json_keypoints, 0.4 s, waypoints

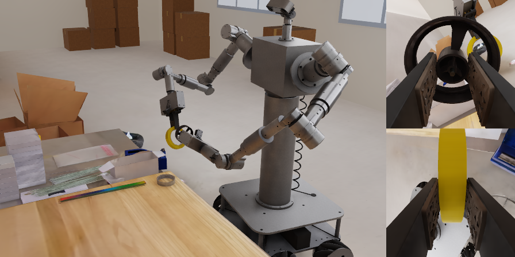R 402 -222 213, 6 55 -84, 35 -80 -50, 20. L 444 52 273, 11 -99 0, -82 -9 -57, 25. Camera 980 1615 908, -32 -88 -34, -94 34 0
{"right": {"points": [395.2, -287.8, 313.4, 395.5, -206.4, 223.0, 409.2, -238.0, 203.3]}, "left": {"points": [430.5, 171.8, 273.2, 425.2, 50.5, 259.8, 462.0, 54.4, 285.6]}}

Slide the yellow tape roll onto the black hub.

{"right": {"points": [378.7, -211.3, 322.8, 404.0, -168.0, 212.9, 411.7, -194.1, 207.9]}, "left": {"points": [430.6, 171.7, 273.3, 429.8, 50.9, 263.1, 457.6, 53.9, 282.6]}}
